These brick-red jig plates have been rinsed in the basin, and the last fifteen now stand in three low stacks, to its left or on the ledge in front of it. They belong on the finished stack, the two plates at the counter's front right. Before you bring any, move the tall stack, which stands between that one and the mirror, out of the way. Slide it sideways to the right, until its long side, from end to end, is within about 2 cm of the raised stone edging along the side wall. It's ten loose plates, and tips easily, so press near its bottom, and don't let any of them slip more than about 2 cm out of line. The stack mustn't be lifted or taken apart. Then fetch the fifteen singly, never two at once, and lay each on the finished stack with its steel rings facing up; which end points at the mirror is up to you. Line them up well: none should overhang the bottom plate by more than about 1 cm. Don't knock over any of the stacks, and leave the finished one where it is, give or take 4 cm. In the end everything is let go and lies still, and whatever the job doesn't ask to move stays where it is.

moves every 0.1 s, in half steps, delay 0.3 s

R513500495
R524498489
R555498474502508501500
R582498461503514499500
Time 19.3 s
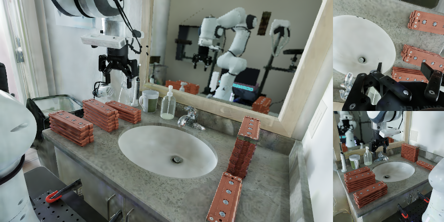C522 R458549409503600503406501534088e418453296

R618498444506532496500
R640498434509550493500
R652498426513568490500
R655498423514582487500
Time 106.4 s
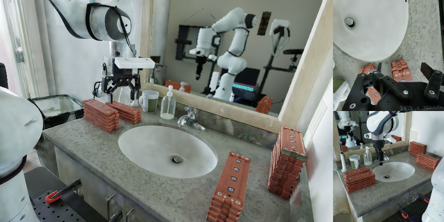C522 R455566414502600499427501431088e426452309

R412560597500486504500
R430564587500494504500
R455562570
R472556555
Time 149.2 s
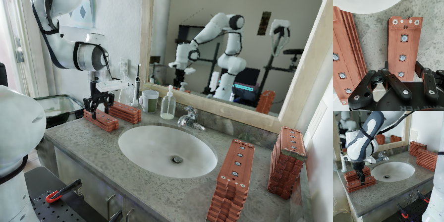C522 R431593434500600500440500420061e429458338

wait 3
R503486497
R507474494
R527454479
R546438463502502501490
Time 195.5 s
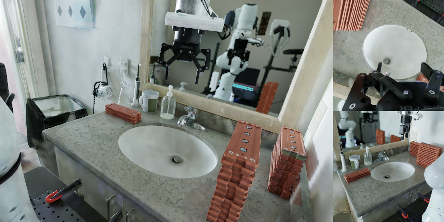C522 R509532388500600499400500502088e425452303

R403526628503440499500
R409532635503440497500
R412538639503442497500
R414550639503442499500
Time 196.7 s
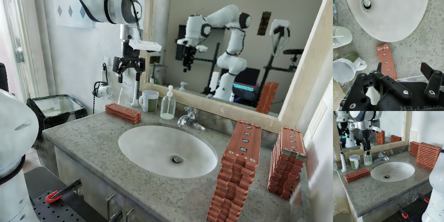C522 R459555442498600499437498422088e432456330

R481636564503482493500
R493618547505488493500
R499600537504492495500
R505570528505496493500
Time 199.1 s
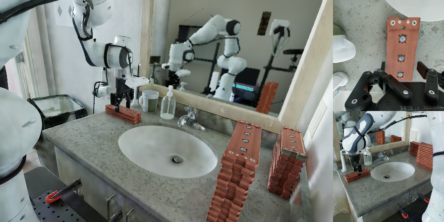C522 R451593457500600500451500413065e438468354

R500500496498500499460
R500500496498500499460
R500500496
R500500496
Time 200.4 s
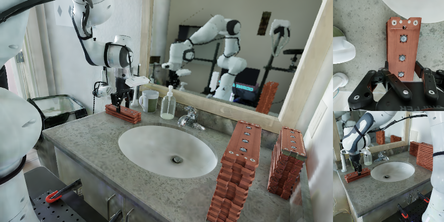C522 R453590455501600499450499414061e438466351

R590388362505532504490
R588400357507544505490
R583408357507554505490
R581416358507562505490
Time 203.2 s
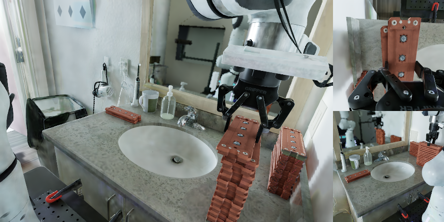C522 R546547334498600498414500551061e434452304

R527494507504494495490
R523494508503494497490
R517494507
R508496508
R502496505
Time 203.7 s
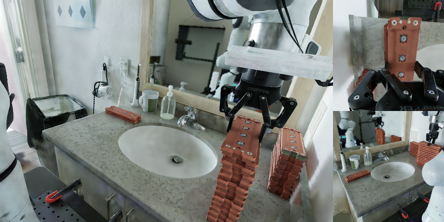C522 R548547335500600498413501549061e435453304

R498496506
R495496502
R495498502
R494498499
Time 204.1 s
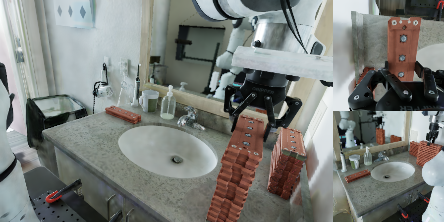C522 R550547335500600499412501548061e436453305

R494498499
R494498499
R494498499
R494498499
R494498499
R494498499
R494498499
R494500499
R494500498
R494502498
R496502498
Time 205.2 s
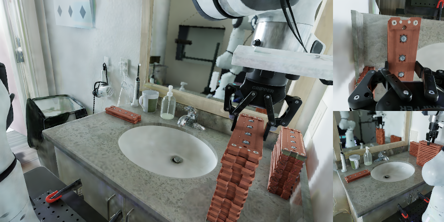C522 R550546336501600500412501548061e436453305

R496502498
hold
hold
hold
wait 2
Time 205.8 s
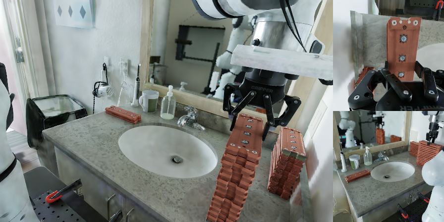C522 R549546335500600500412500547061e436453305

R502500501500502500514
R502500501500502500513
R502500501500502500513
R502502501500502500507
R502504501
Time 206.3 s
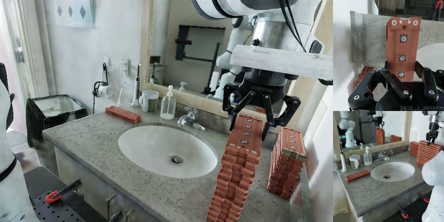C522 R549546335500600500412500548067e436453305

R502506501
R502506501
R502506501
R502506501
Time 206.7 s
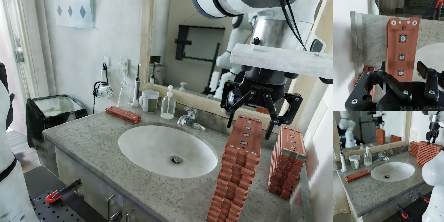C522 R549546335500600500412500548074e436453305

R502504501
R502504501
R500490504500500500514
R496476509500500500514
R478454532500498500511
R460432552
R432418586500492500500
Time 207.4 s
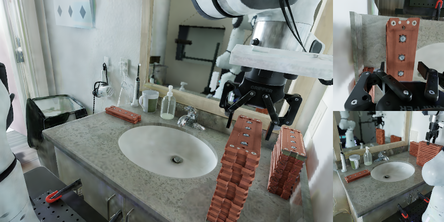C522 R549546336500600500413500548086e435453304

R410412607501488498500
R396420621499480497500
R387430626499474497500
R385446625499464497500
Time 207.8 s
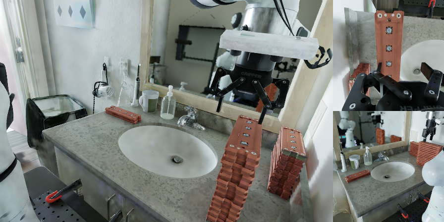C522 R542538347499600500411499546088e431452303

R385460625500458500500
R384472624500450500500
R383480626500446500500
R383486626500440500500
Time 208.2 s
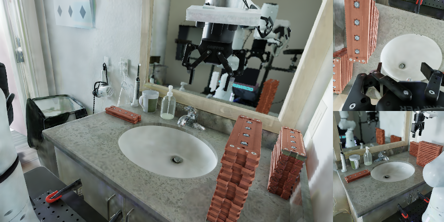C522 R525529368500600500405500530088e425452302

R385492627500438500500
R387498626502436501500
R392504630501436503500
R397516632501436503500
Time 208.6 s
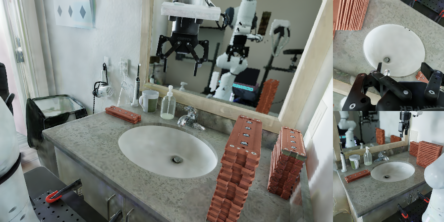C522 R506527389501600499400501504088e424452303

R404524642502436501500
R409536646502436501500
R410546649502436501500
R413560646502436501500
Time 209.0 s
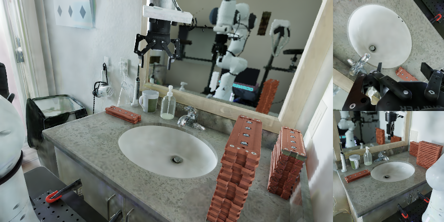C522 R487529408500600499404500474088e425452307

R416570645502436501500
R421584638502436501500
R425596633502436501500
R434612622502440501500
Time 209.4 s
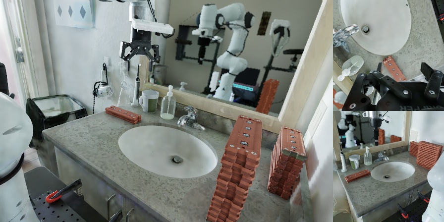C522 R471539428500600499416500446088e428453317

R445626613503444499500
R457640599502452496500
R467650586502458494500
R478650571502468494500
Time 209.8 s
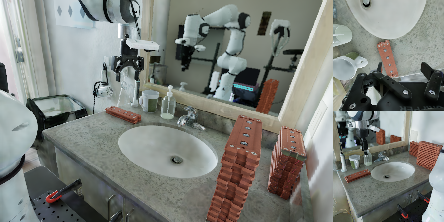C522 R457556444498600499434498425088e433456332

R486646557502474496500
R496626544503482497500
R503608538504486495500
R506578531504488495500
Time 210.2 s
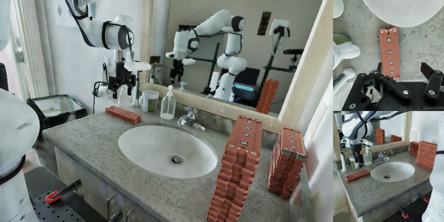C522 R451580452498600498446498416088e437463345

R509554525504490495500
R508526523505490493500
R510506522505492493500
R510494522505492493500
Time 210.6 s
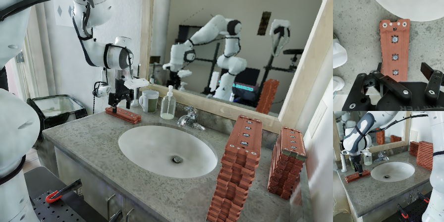C522 R450596454497600498447497415088e439468353

R509492519503492493500
R510492517503492493500
R508494517502492494500
R507496514502494494500
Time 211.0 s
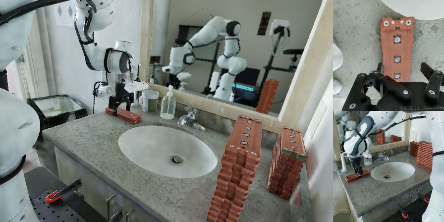C522 R450597455497600499448498415088e440469355

R507498509
R507502505
R504504502
hold
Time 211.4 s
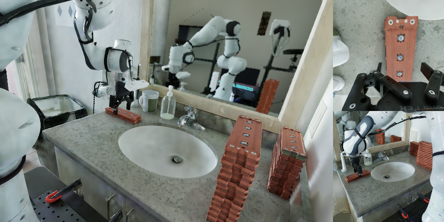C522 R451596457500600500450500413088e440470355

hold
hold
hold
hold
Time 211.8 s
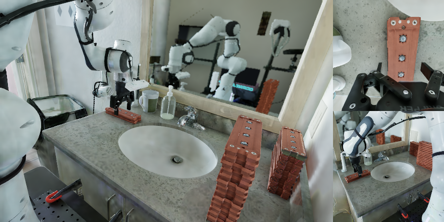C522 R451597457501600500451500413088e440470356

R500498500499500502460
R500498500499500502460
R498498499499500502460
R499500497499500502460
R499500497499500502460
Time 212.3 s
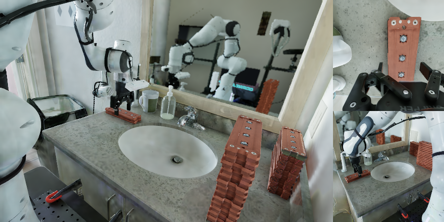C522 R452597457501600500451500413075e440470356

R498500499499500502460
R498500499499500502460
R498500499499500502460
hold
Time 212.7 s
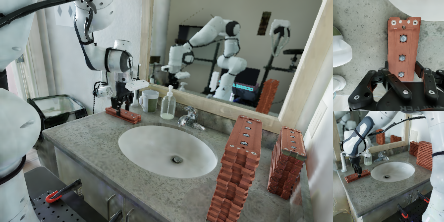C522 R452597457501600500451500413061e440470356

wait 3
R502486494
R504472491
R522446470
R536422452500504500490
R557396418501510498490
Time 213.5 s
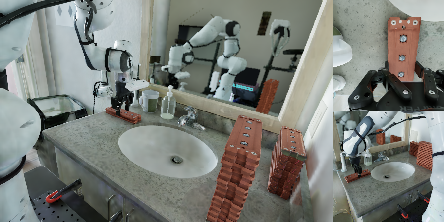C522 R452597457500600500452500413061e440469355

R572382389501516498490
R582380361501528498490
R586384345501538498490
R587394339501552498490
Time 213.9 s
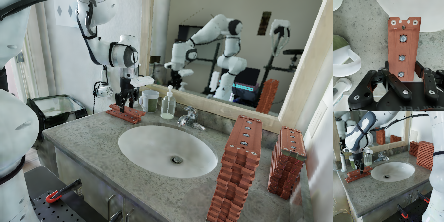C522 R460587452499600499449499414061e440465348

R586402336501560498490
R583408338502568496490
R581414341502574496490
R581418343502576496490
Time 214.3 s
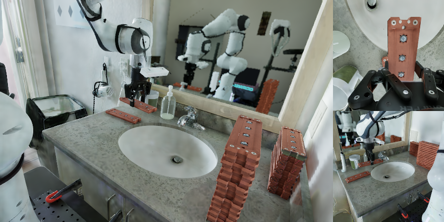C522 R477572433499600499432498427061e437457332

R580422345502578496490
R582426346503578499490
R583428348503578499490
R584432349501578498490
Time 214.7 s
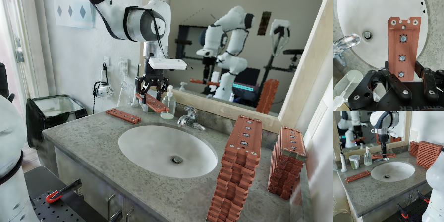C522 R493560412499600499411499454061e432453318

R584436351501578498490
R585440354500578496490
R589442353498578495490
R594444353497574497490
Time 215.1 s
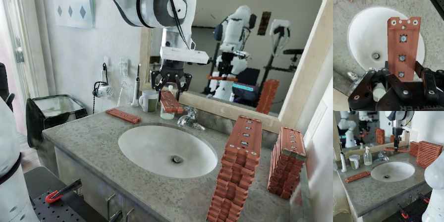C522 R509550390498600500401498489061e428452308

R598446353495572496490
R602450354495562496490
R605456356493554497490
R602468363493540497490
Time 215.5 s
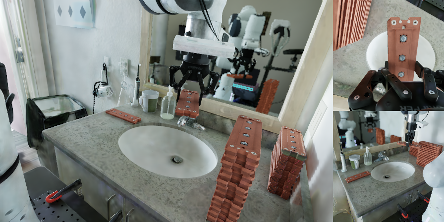C522 R524543369498600503403498525061e427452303

R601480371492530499490
R588502392492520499490
R576520409492510499490
R555532439492506499490
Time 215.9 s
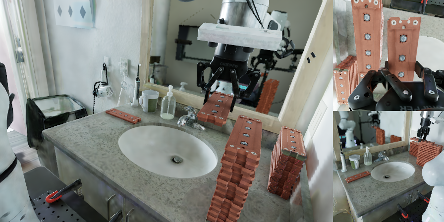C522 R539537348500600504411498545061e429452302

R538536462492504499490
R526524481493502497490
R517510490495502496490
R515498491496502494490
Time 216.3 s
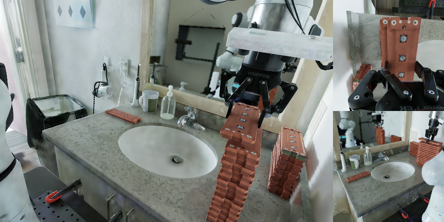C522 R547541337498600502413497549061e434452304

R513496490496502494490
R513496490496502494490
R513496490496502494490
R510496491
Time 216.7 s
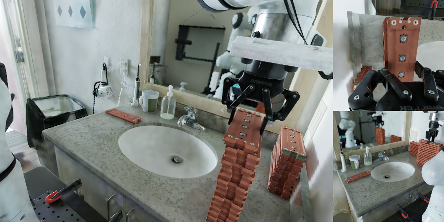C522 R548543337498600501413497549061e435453305

R506498492
R502498494
hold
hold
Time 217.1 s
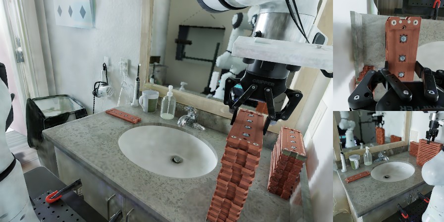C522 R549543336500600500413500548061e435453305

hold
hold
hold
hold
